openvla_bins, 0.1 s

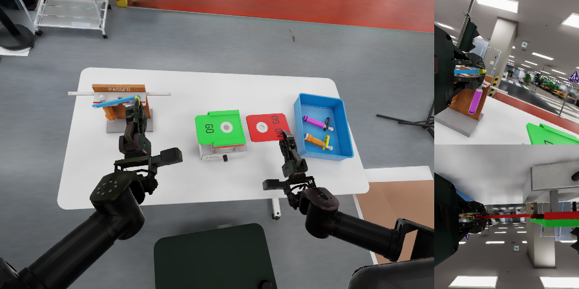R 253 -43 876, -16 -91 38, 15 -40 -90, 8. L -239 -124 690, -11 -92 38, 18 36 92, 14. Camera 850, 16 -39 -91

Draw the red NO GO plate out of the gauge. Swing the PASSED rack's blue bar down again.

128 128 128 128 128 128 0 128 130 133 127 120 131 0
